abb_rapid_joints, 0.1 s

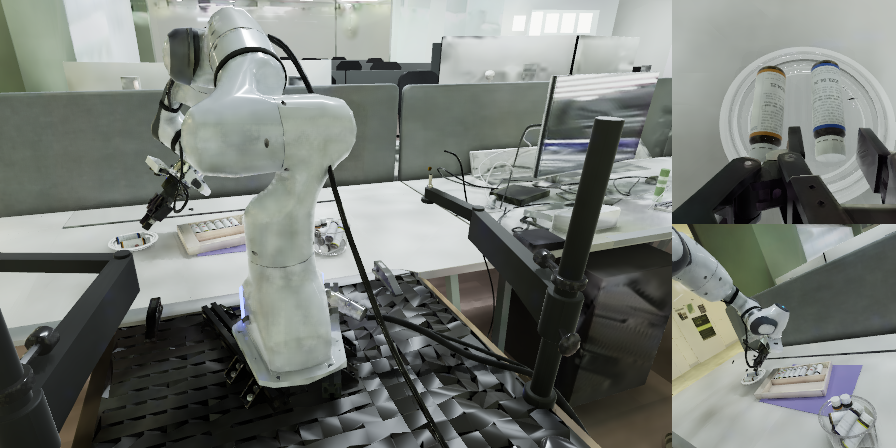R joints 5 58 8 -80 48 122 51, 647 283 53, -19 69 -70, 97 25 0, 32. Camera -618 106 525, 88 -29 -38, -31 -95 0
MoveAbsJ [5.4,58.4,7.8,-80.1,48.2,122.2,51.3], vmax, fine, tool0;
g_MoveTo 32.3;

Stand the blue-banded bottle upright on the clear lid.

MoveAbsJ [6.3,60.0,7.8,-78.6,48.5,123.7,51.7], vmax, fine, tool0;
g_MoveTo 32.4;
